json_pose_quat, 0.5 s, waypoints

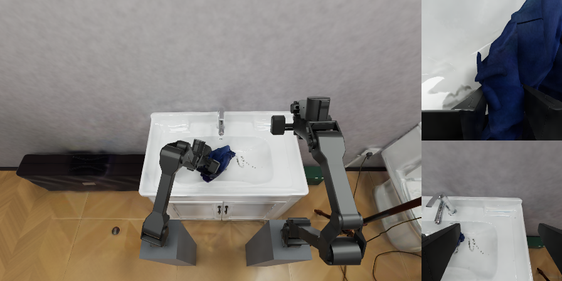R 353 -243 374, 77 1 -64, 2 -100 0, 86. L 423 80 -82, 45 -31 -84, -55 -83 1, 32. Camera -117 28 1015, 52 3 -86, 1 -100 -3
{"right": {"position": [0.353, -0.243, 0.374], "rotation": [0.003, -0.906, -0.009, -0.423], "gripper": 0.086}, "left": {"position": [0.423, 0.080, -0.082], "rotation": [0.089, 0.918, -0.273, 0.273], "gripper": 0.032}}

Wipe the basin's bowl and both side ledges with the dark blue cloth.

{"left": {"position": [0.421, 0.073, -0.088], "rotation": [0.090, 0.916, -0.278, 0.276], "gripper": 0.000}}
